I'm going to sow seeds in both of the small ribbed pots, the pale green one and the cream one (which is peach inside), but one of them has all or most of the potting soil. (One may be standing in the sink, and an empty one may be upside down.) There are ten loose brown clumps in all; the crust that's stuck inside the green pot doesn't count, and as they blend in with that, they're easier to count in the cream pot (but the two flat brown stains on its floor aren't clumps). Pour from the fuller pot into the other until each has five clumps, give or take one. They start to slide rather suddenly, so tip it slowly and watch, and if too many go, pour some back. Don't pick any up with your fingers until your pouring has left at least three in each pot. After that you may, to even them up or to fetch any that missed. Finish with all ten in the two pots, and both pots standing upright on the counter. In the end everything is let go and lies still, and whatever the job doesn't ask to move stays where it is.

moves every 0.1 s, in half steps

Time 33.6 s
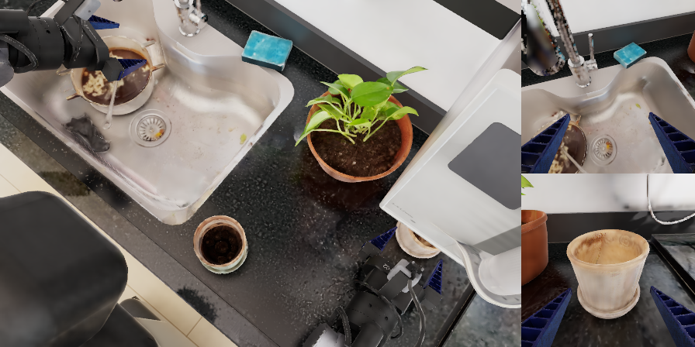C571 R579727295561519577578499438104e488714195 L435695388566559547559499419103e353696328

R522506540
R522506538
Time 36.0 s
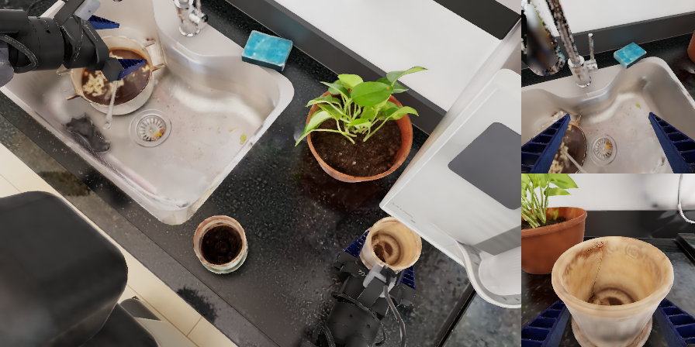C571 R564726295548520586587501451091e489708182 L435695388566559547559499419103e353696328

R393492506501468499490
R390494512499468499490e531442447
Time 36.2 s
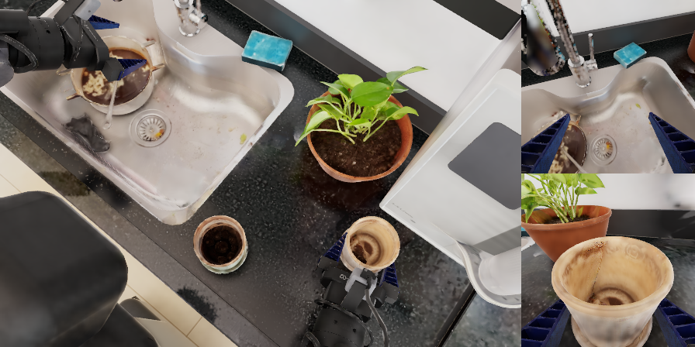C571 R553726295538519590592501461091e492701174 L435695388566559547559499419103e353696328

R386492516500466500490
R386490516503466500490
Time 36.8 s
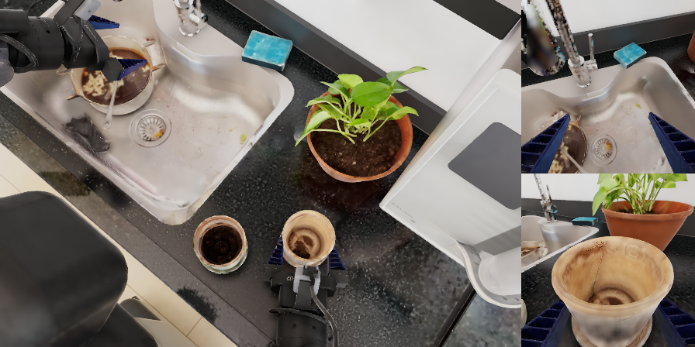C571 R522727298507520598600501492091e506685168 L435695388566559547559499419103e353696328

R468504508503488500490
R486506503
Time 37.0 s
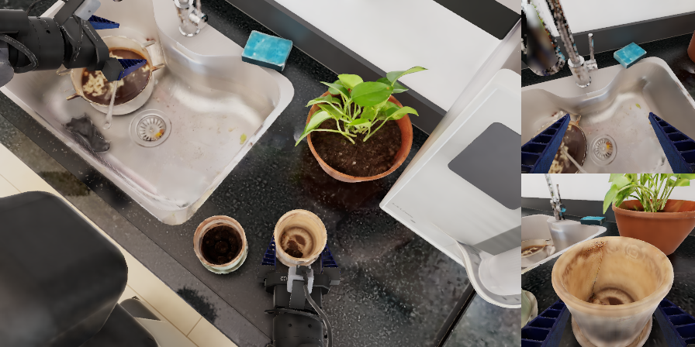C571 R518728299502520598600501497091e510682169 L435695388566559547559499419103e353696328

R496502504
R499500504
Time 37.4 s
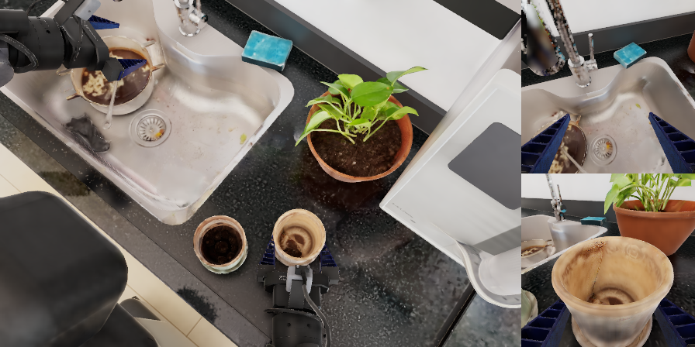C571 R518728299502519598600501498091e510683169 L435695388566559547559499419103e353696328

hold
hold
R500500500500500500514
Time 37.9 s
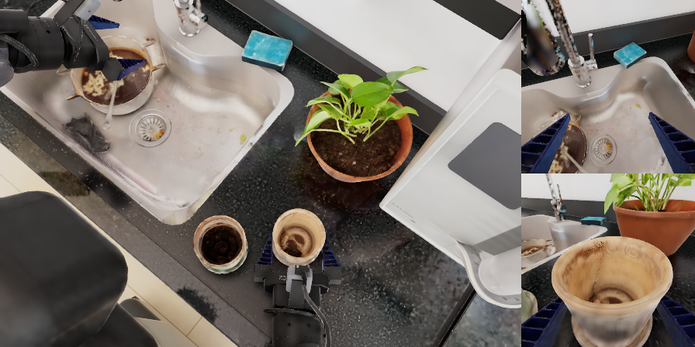C571 R518728299502519598600501498102e510683169 L435695388566559547559499419103e353696328

hold
hold
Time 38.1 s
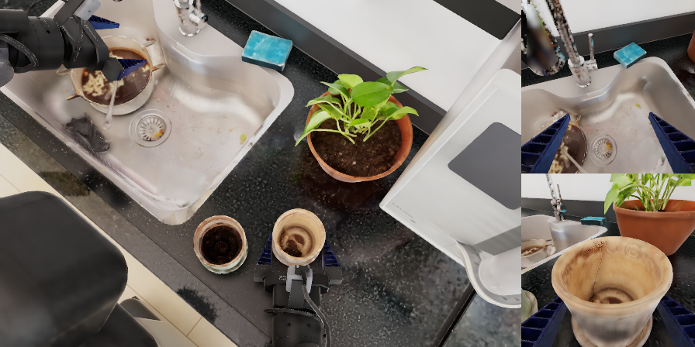C571 R518728299502519598600501498102e510683169 L435695388566559547559499419103e353696328

hold
hold
R500498497 L507502490500504503460
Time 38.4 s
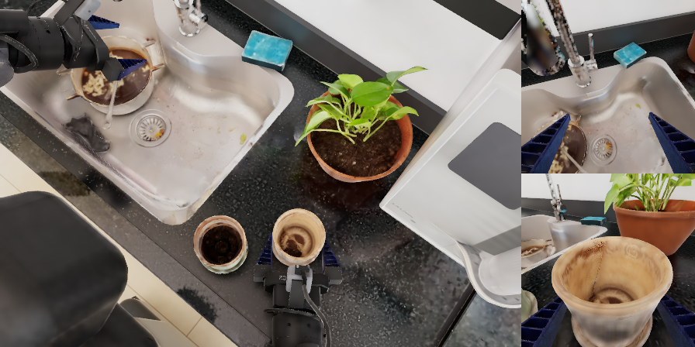C571 R518728299502519598600501498102e510683169 L435695387565559547559499419097e353696328

R500496492 L514504477499508507460
R501492482 L530506451497516511460
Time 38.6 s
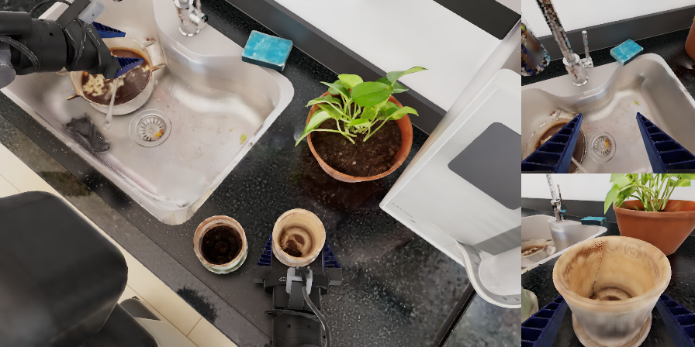C571 R518728299502519598600501497102e510682169 L436695386565561546557500418072e353695328

R499490475 L541508434496522516470
R499486466500500497500 L551512414496530521482e504452542
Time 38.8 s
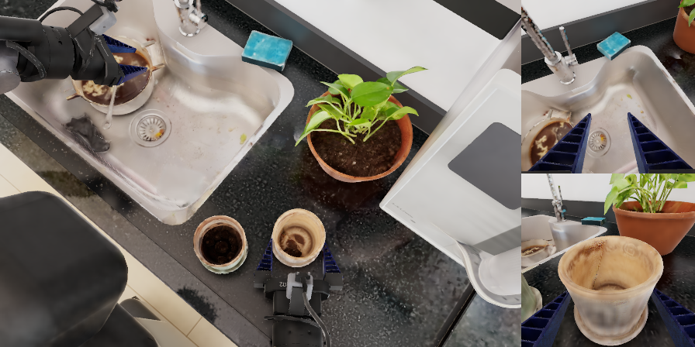C571 R518727295502519598600500497102e511678167 L441697377565566538549502413046e355692332

R499484458 L558512404496536524493e510436553
R499480446 L561514398497538527500
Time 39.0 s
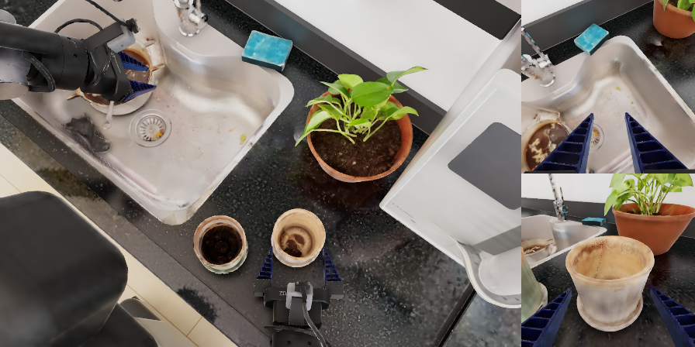C571 R518725291503519598600499497102e512672165 L447698367563573528537504407042e357686338

R500478436 L562516396497536527500
R509476423499504501500 L562514396498538526500e567434558
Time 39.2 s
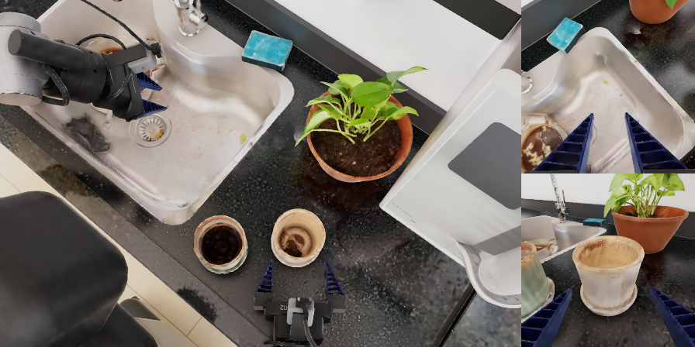C571 R518723284503518598600499497102e513663163 L454700356559579519524505403042e363680344

R517478415499508501500 L561514395497538527500e576430553
R530482407499512501500 L558514401497536527500
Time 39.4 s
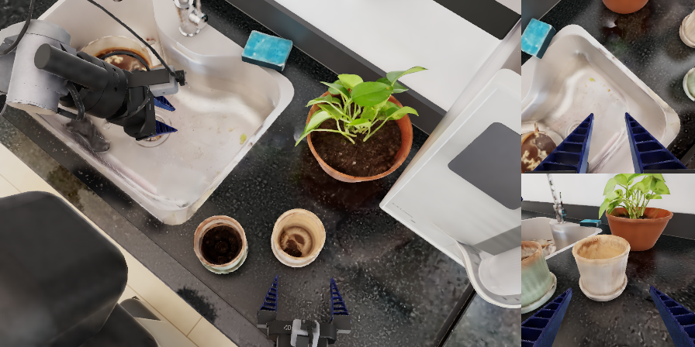C571 R521720275507518598600500493102e513654161 L459702345553584510510506401042e372674348

R541486404497516500500 L561514398497536527500
R546492414497518500500 L562514396495536526500e625458516
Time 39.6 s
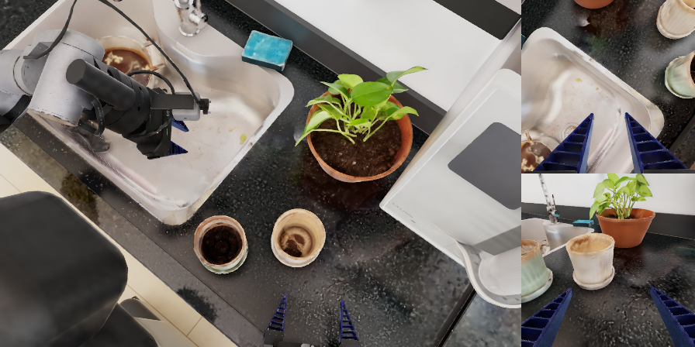C571 R524719268511518598599500489102e512647161 L464703337547588504501505400042e381673351

R543496425499518501500 L562514396495536526500e623450506
R531496447500512500500 L560514402497534527500
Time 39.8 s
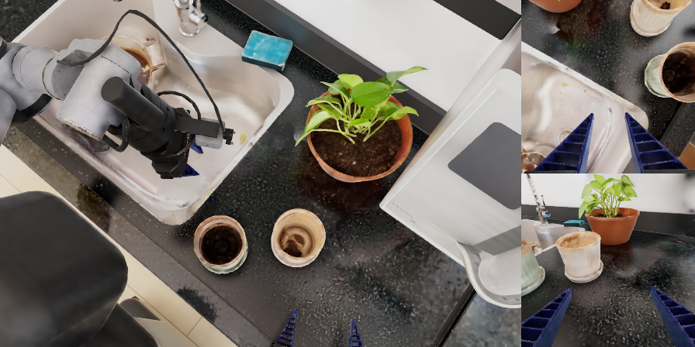C571 R529718259518518597598500481102e510642160 L472705324537593495484501401042e397667351

R520498464499508499500 L559514399497536527500
R509498484 L551512414496532524500
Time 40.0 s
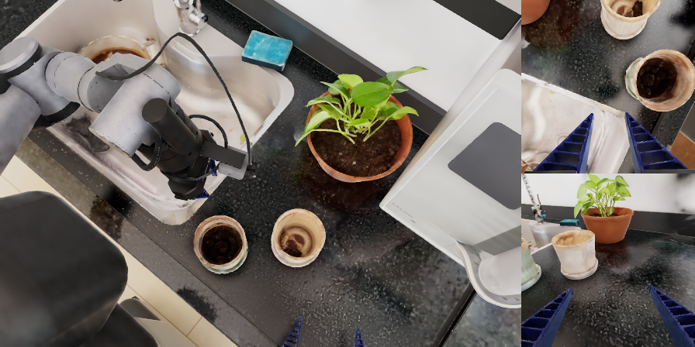C571 R531718256521519596598499479102e510641160 L478706314527596490471498404042e410665348

R503500494 L543512428498526520500e585454468
L530508451498516514500e552450480
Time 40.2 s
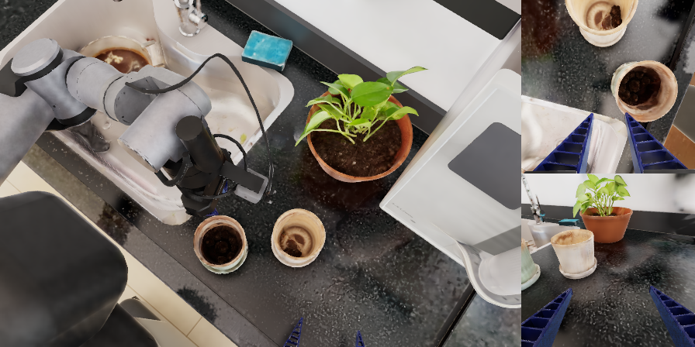C571 R531718256521519596598499479102e509641160 L481707308521597487465495407042e417662345

L520504470500510508500
L511502486500506506500
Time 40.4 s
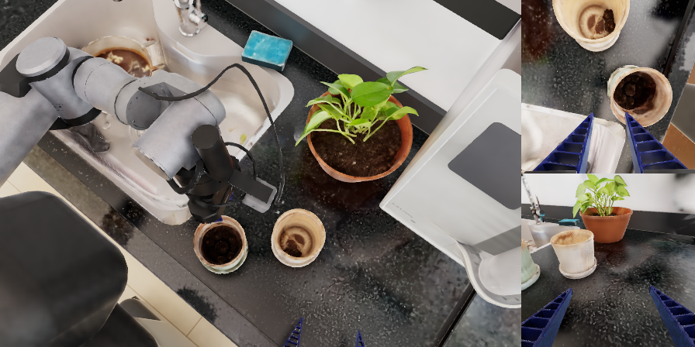C571 R531718256521519596598499479102e509641160 L483708304517597486461493408042e421658343

L503502494
Le497490503
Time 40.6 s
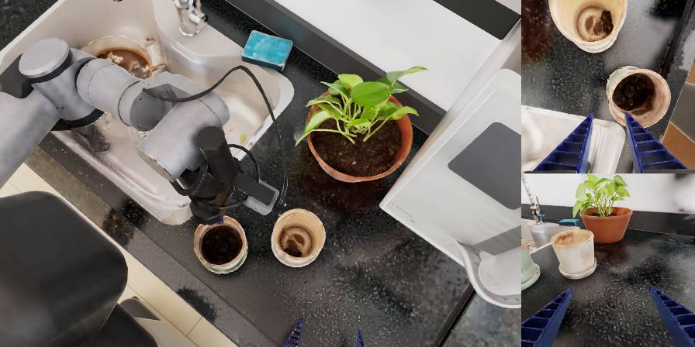C571 R531718256521519596598499479102e509641160 L483708304516598485461493408042e422658343

hold
hold
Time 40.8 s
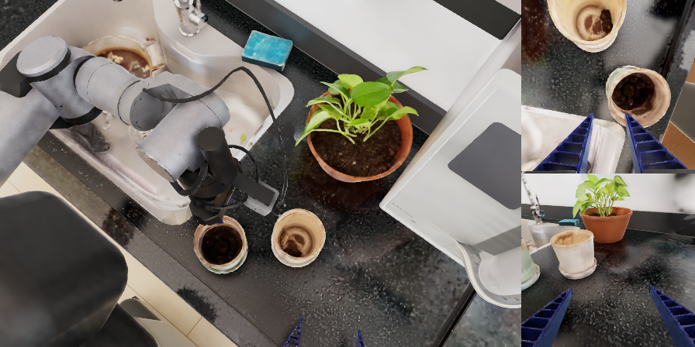C571 R531718256521519596598499479102e509641160 L483708304516598486461493408042e422657343

hold
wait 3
L501508499
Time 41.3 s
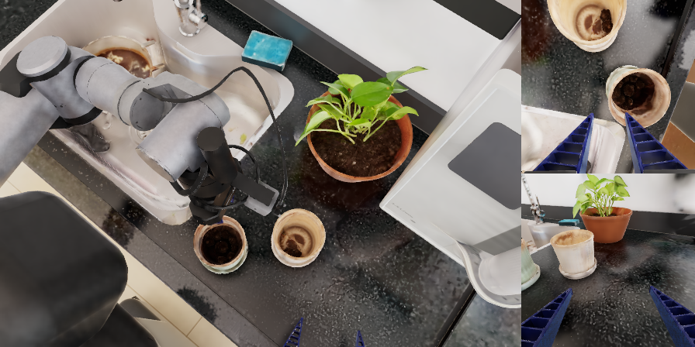C571 R531718256521519596598499479102e509641160 L483708304516598486461493408042e422657343

L503516497
L505534494499498499500
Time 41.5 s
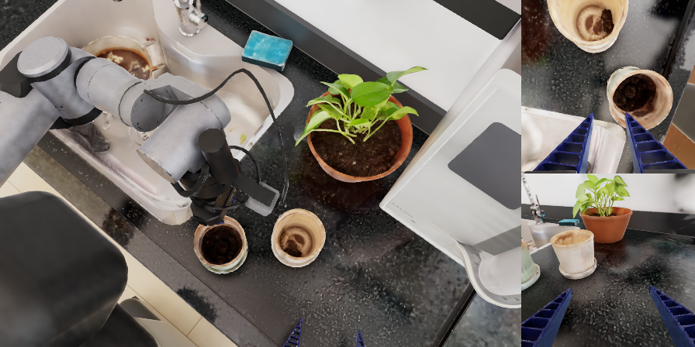C571 R531718256521519596598499479102e509641160 L484710304517598486461493408042e421658343

L505550491e493498504
L504556490e494496503
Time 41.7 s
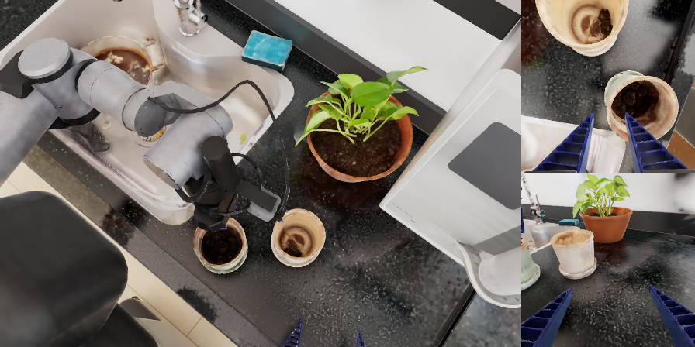C571 R531718256521519596598499479102e509641160 L485715302517597485461492408042e421658343

L504552496
L504538496
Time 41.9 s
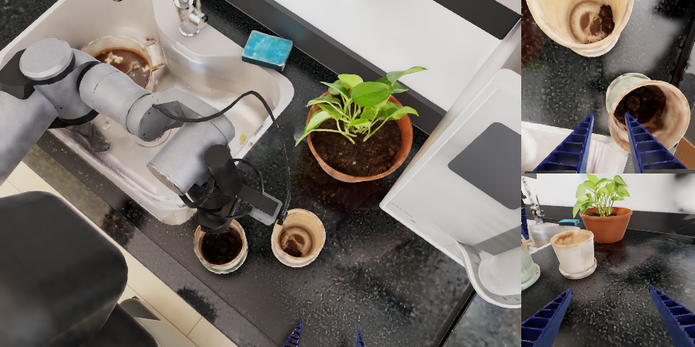C571 R531718256521519596598499479102e509641160 L485720302517597485461493408042e421659343

L501528496
L501514499500500500460
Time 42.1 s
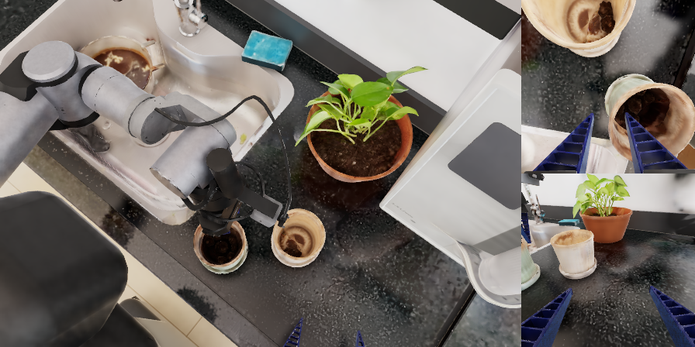C571 R531718256521519596598499479102e509641160 L486722302517597485461493408035e421660343

L500506497500500500460
L500502500500500500471
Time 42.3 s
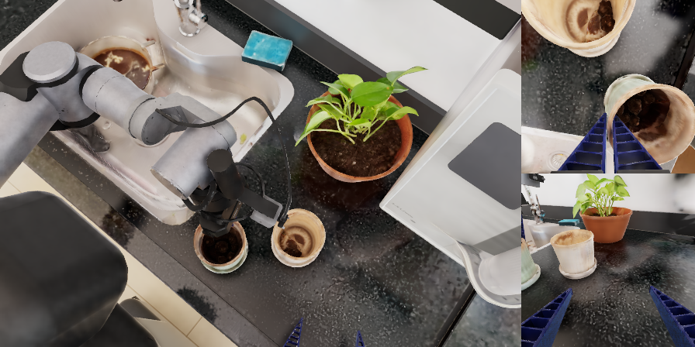C571 R531718256521519596598499479102e509641160 L486722302517597485461493408007e421660343

L500502500500500500491
L500502500500500500495
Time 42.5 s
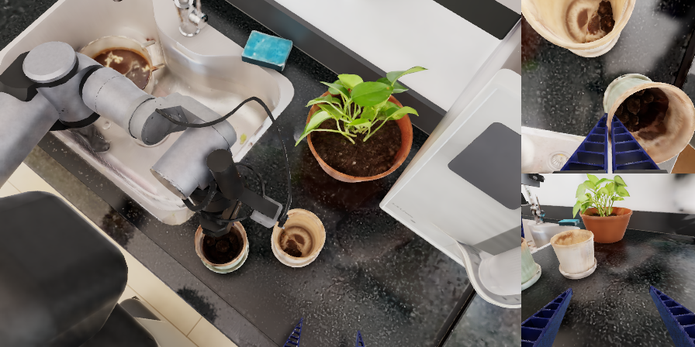C571 R531718256521519596598499479102e509641160 L486722302517597485461493408006e421660343

L500502500500500500495
L500502500500500500495
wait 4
L500490500
L500480500
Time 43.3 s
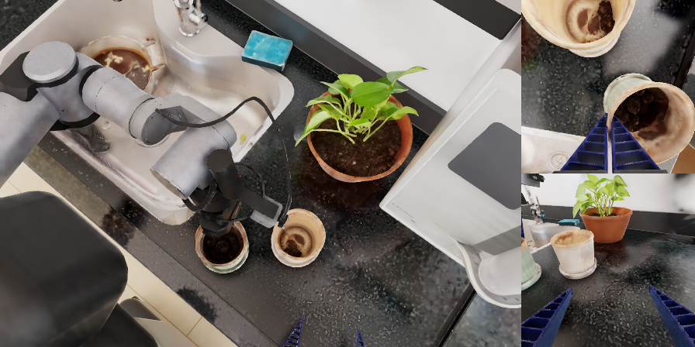C571 R531718256521519596598499479102e509641160 L485722302517598485461493408006e421660343

L503454500500500497495
L510430498500500494495
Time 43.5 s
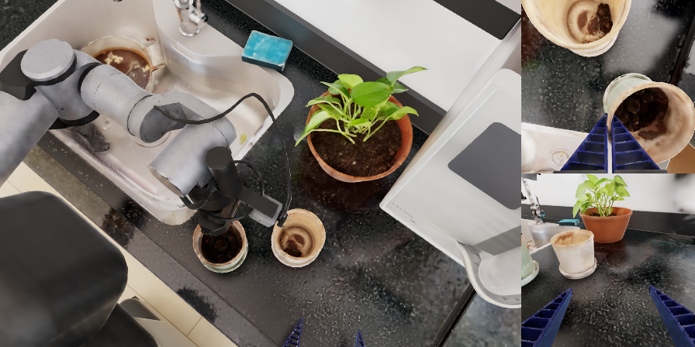C571 R531718256521519596598499479102e509641160 L485717302517597485461493408006e421658343

L518410501501502487495
L524400498500502483495
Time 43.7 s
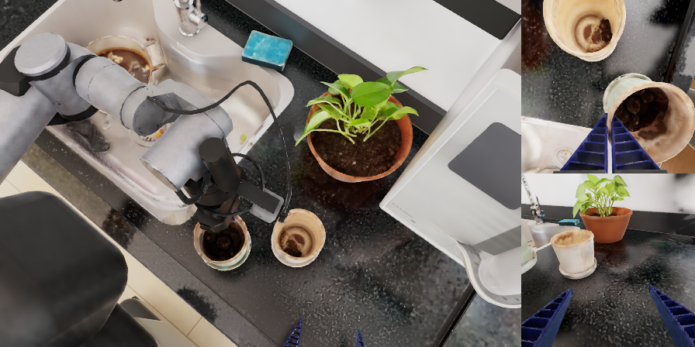C571 R531718256521519596598499479102e509641160 L487709302521597485460495409006e421654343

L534402499499504475495e486446509
L544408497498508468495e479456510
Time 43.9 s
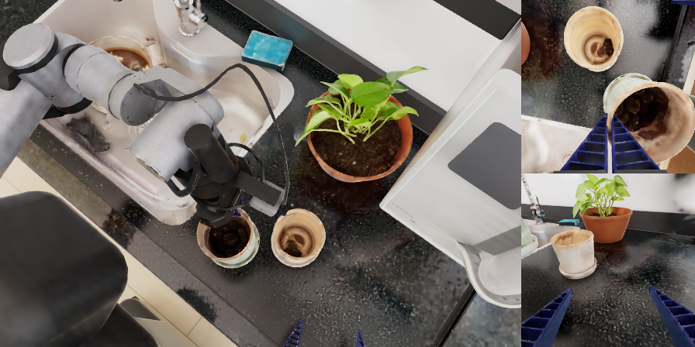C571 R531718256521519596598499479102e509641160 L491700302530594484458498409006e420649344

L554422499499510458495
L562432495500510450495
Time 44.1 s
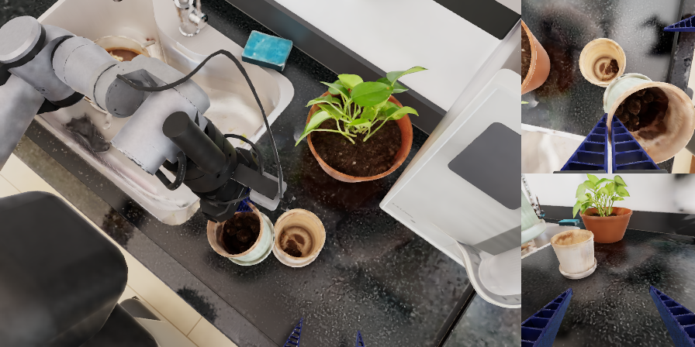C571 R531718256521519596598499479102e509641160 L497693302544588483455505411006e417648346

L566448497499512446495
L568456495497514445495
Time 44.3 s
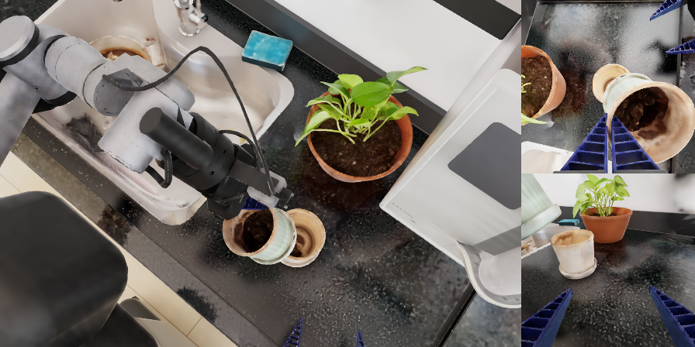C571 R531718256521519596598499479102e509641160 L505688301560578480453514413006e413651348

L566468497496512444495
L568474495497512442495
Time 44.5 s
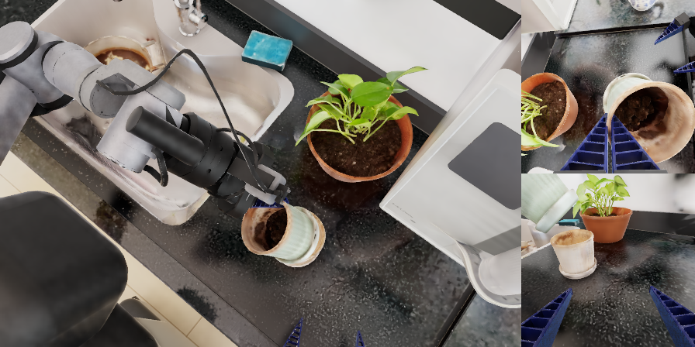C571 R531718256521519596598499479102e509641160 L512685301574564477453524415006e409658349

L566488497497512445495
L565496498497514445495
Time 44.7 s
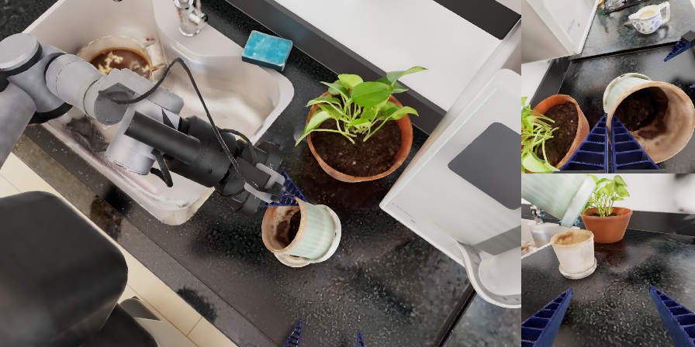C571 R531718256521519596598499479102e509641160 L519684301584547473455533417006e406667349

L564512497496514446495e475610474
L562522501494510448495e485606464
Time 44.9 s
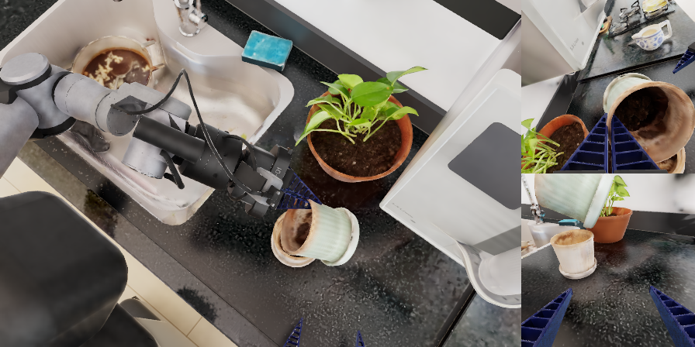C571 R531718256521519596598499479102e509641160 L524685301589534469456540420006e404675347

L552530503493508458495
L544532506496506466495
